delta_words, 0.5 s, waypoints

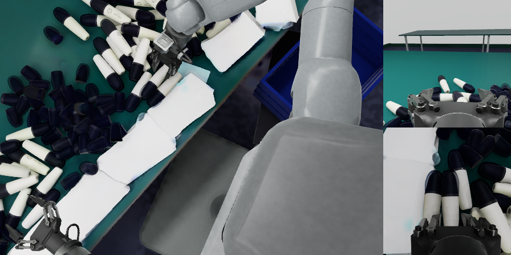R -98 1175 362, -26 94 -24, -79 -7 61, 43. L -435 993 -50, -81 27 53, 55 1 84, 89. Camera 1210, 0 99 16, 100 0 0

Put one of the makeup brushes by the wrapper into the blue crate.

R left 3 down 10 near 3 tipaway 0 close 1
